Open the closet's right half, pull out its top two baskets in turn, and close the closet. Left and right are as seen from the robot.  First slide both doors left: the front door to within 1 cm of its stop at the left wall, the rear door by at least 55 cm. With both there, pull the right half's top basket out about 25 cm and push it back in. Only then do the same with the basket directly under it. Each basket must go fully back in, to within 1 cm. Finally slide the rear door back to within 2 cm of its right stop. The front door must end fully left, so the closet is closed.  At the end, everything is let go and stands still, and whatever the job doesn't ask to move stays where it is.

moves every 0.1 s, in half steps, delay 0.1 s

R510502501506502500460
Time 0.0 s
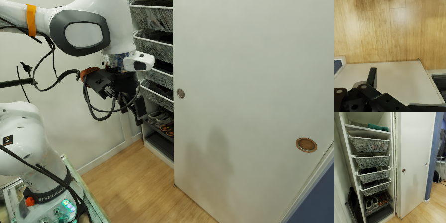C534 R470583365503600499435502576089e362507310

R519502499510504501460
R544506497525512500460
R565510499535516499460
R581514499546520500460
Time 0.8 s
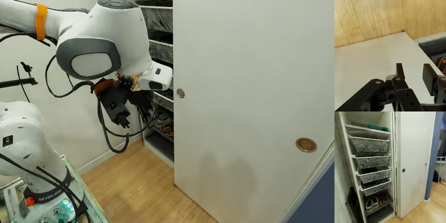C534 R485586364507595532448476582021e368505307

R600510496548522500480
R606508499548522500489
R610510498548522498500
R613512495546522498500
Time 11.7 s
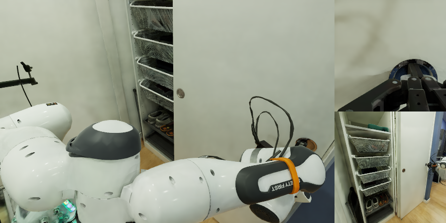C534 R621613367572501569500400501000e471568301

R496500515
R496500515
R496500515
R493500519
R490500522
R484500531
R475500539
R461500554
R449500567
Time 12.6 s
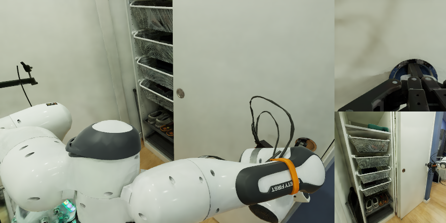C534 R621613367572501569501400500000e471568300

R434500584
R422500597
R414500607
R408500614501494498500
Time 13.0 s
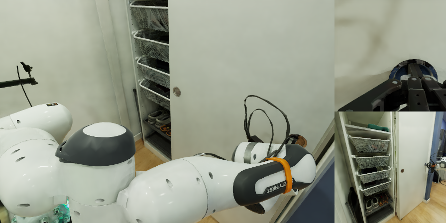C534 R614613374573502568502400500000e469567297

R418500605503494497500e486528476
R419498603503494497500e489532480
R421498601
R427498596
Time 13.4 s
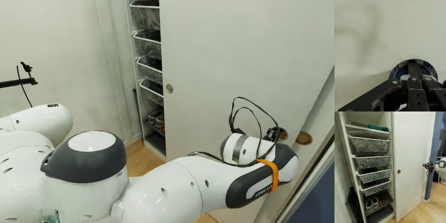C534 R604613384572501569502400499000e467568293

R426498598502498499500
R424498600e499524496
R432498594e501508502
R429498595503496497500
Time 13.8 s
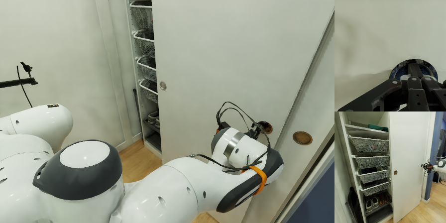C534 R595613393573500569503400498000e465570291

R426498598501494496500
R429496595499494496500e509476515
R426496598499494498500e510468517
R423496604499492498500
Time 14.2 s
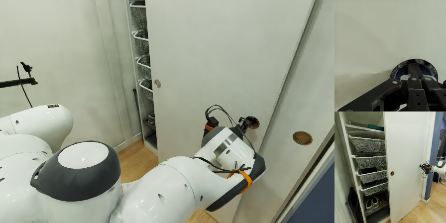C534 R586613402573498568503400494000e465570290

R420496607497492497500
R435496590495492497500
R434496594497492497500e516472527
R431496596497492497500e518474527
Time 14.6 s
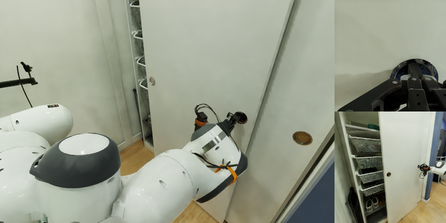C534 R577613411573498568503400493000e465566291

R428496601497494497500
R440494587497492497500
R434494592497492497500
R431494597497492497500
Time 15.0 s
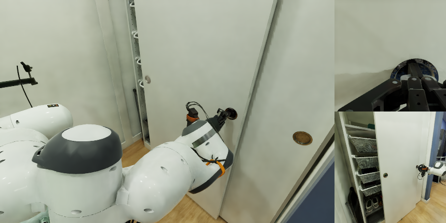C534 R569613419573497568503400492000e466563293

R425494604499494498500
R437494591499492498500
R433494596499492498500
R428494601499492498500
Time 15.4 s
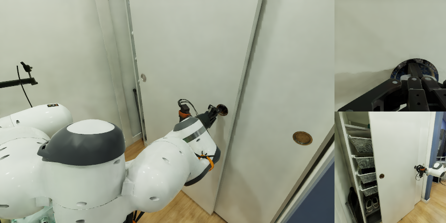C534 R561613428574497568504400491000e467563294

R425494604499492498500e526494544
R438494591499492498500e524494542
R434494594499492498500
R431492597497492497500
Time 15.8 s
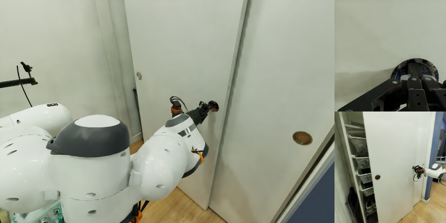C534 R551614437573496568504401490000e469562298

R427492603499492498500
R441492590499492498500
R436492593499492498500
R433492596498492499500
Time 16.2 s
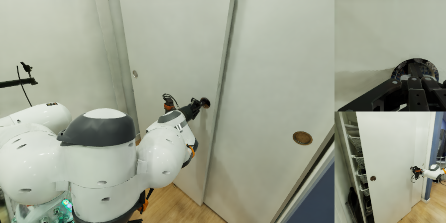C534 R543614446573495568504401489000e471562302

R430492601500494500500
R444492586500494500500
R440492592501494498500
R437492595502494499500
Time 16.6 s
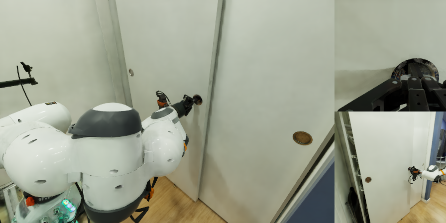C534 R536614453573496568504401489000e473562306

R438492593
R433492598
R429492603504494501500
R438492593504494501500
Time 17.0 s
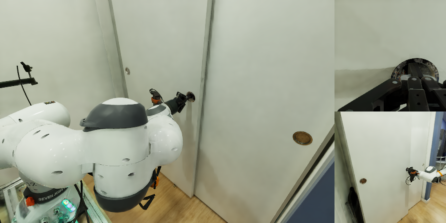C534 R527614462573495569503401489000e476563312

R435492597504494501500
R434490598
R434490598e520542572
R437490597503498503500e519538575
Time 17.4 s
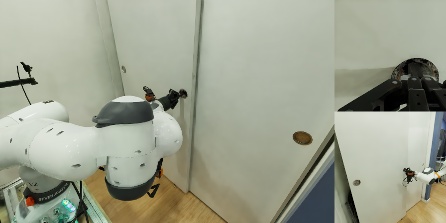C534 R518614471572494569503401488000e478566319

R440490592
R446490587
R465490569
R471490561504496501500
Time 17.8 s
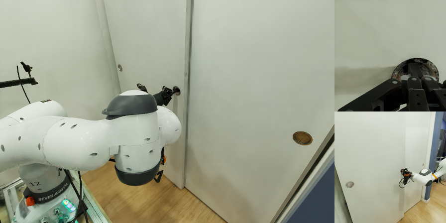C534 R509614480572494569504401487000e480567328

R479490555
R491490543e504526530
R491490541e503526528
R491490543
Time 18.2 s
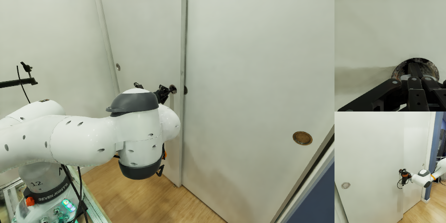C534 R505614484571493570504401486000e481568332

R493490542
R489490543
R486490546
R483490547
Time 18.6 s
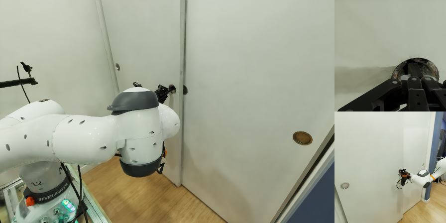C534 R504614485572493569504401486000e481568334

R481490549
R483490547
R484490545
R487490542
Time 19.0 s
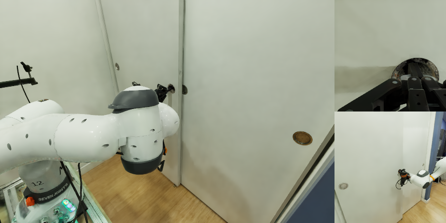C534 R503614487572493569504401486000e481568336

R492490537
R495490534
R498490532
R498490532
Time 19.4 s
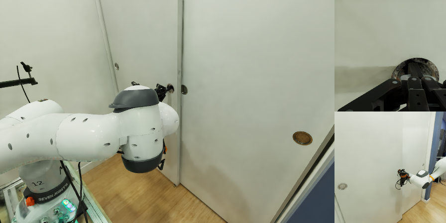C534 R502614488572493569504401486000e481568337

R498490532
R498490532
R498490532
R498490532
R498490532
R498490532
R498490532
R498490532
R492490523
R486492513498498501500
R470494488492498500500
R456496462486498498500
R456494462488498499500
R460488440486498498500
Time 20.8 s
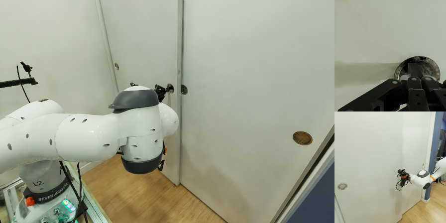C534 R497617485571497570503400492000e481568334

R477478422487500494500e487462424
R489470433489500493500
R509466426493498494500
R526464424495498495500
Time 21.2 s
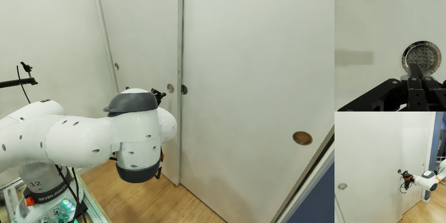C534 R495619477572501569503400498000e480566328

R527464439497498495500
R536466441499494496500
R544466443502492499500
R555464442504492499500
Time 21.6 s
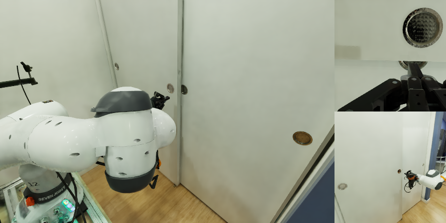C534 R502619465574503567501400503000e477560318

R539460461507492498500
R539458461507490496500
R539456461507490496500
R550456453507488496500
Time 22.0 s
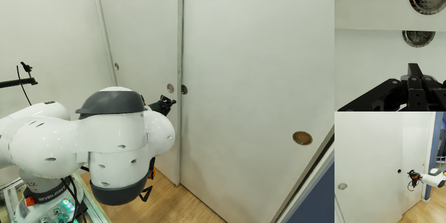C534 R509619457574504567502400503000e474557311

R541458463507490496500
R548458459507490496500
R552458460507490496500
R559458456507488498500
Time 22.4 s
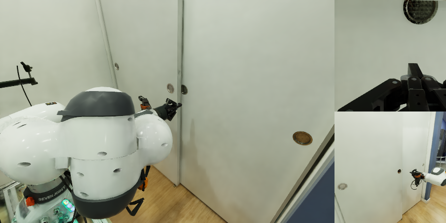C534 R518619447574503567502400503000e470553304

R548458467507490498500
R551458464505490495500
R553460462505490495500
R561462456505488495500
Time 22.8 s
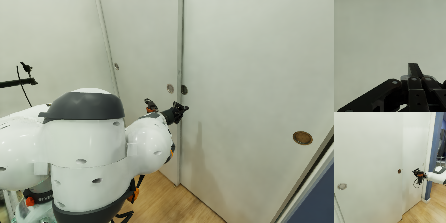C534 R526619439574503567502400502000e467551299

R550462466505490497500
R554462461505490497500
R554462459505490497500
R560464452503490497500
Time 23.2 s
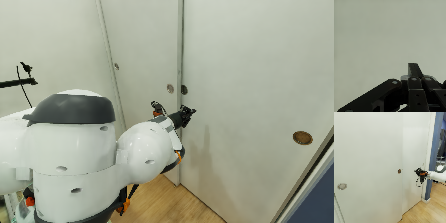C534 R533619432574502567502400501000e464550295

R550466461503490497500
R553466458503490497500
R557466457503490497500
R565466449503492497500
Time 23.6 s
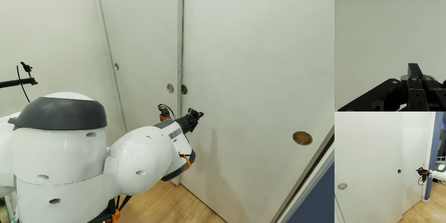C534 R541618424574502567502400501000e461549292

R554468461503492497500
R555468457501492496500
R557470455501492496500
R566470445501492498500
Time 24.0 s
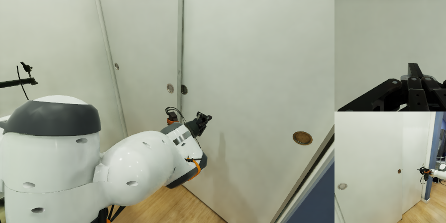C534 R550618417573501568501400501000e460549290

R555470457502494499500
R558472451502494499500
R561474450502494499500
R569476442502494499500
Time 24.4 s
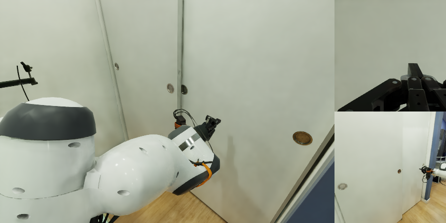C534 R558617408573501569501400501000e458549288

R558476451
R561478448
R564480447
R574480439e496534482
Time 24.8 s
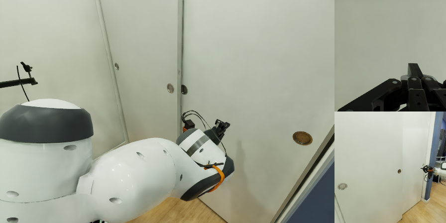C534 R565617401572501569501400501000e457549287

R563482449e498534483
R567484443
R567488441
R576490431
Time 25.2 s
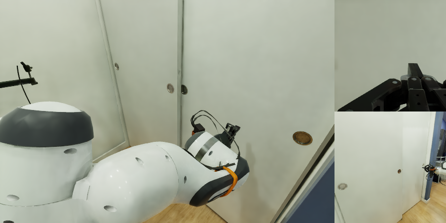C534 R574615393571501570501400500000e457550287

R565492443
R568494439
R573498437
R581500430
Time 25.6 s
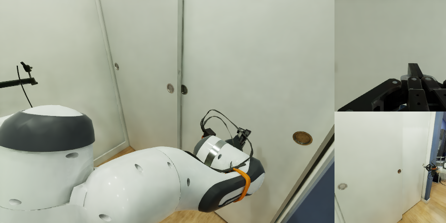C534 R581614385571500570500400499000e458551287

R571500442
R573500443
R578500442
R584502433
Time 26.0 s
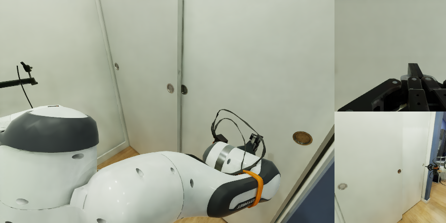C534 R589614377571500571501400500000e459552287

R571500444
R573498443
R576498440
R571498444e520540511
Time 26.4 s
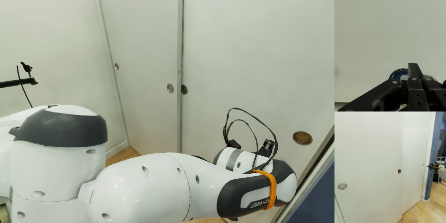C534 R598614369571501571502400500000e461553290

R575500452e524544517
R579500461
R580504478
R581508491
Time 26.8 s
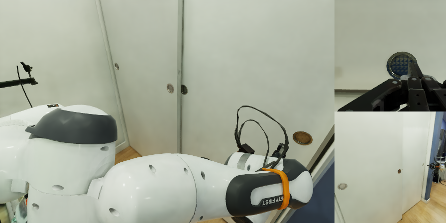C534 R606613364570502571502400501000e464555293

R577510506
R570510510
R557512503
R550512497
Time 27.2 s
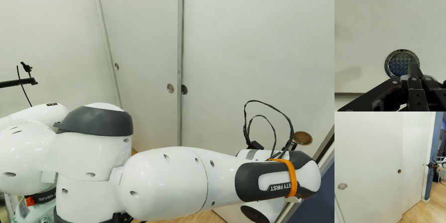C534 R614613368570501572501400501000e469558299

R546514490
R539516486
R537516485
R535516486
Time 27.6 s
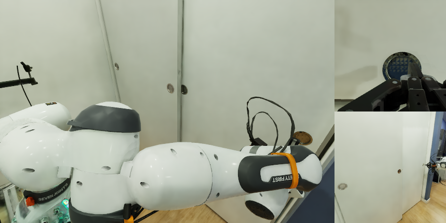C534 R617612371570501572501400500000e471560303

R530518481
R529518483
R531518483
R529518483
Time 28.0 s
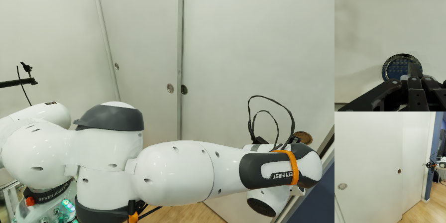C534 R619612373570500572501400500000e473561305

R529518483
R526520480
R523520475
R520520472
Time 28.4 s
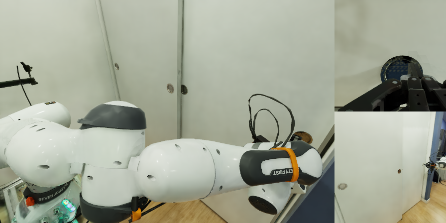C534 R620612374570500572500400500000e473562307

R520520472
R518520472
R517518476
R512512485
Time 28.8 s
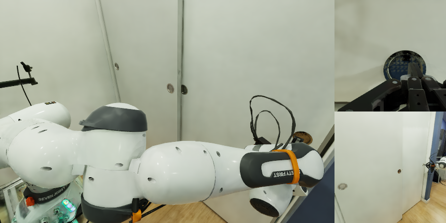C534 R622614372570501571501400500000e474563307

R508504494
R504496501
R501494502
R499496502
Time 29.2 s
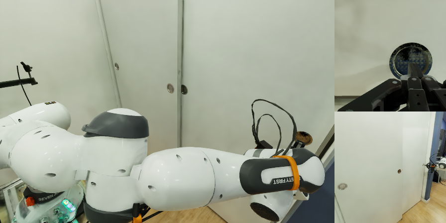C534 R623615370571499570500400499000e474566307

hold
hold
hold
hold
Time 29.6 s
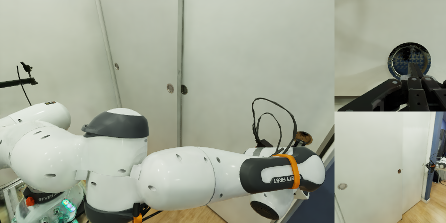C534 R623615371572500570501400499000e474566307

R499500504
R501500504
R506500510
R509500513
R513500514
R517502515
R517504513
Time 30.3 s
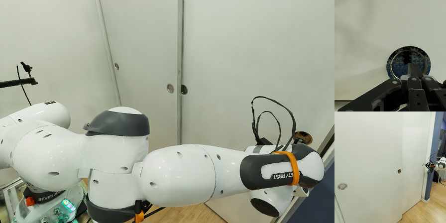C534 R624614372571500570500400500000e475566308

R520506511
R518508509
R518508509
R514508508
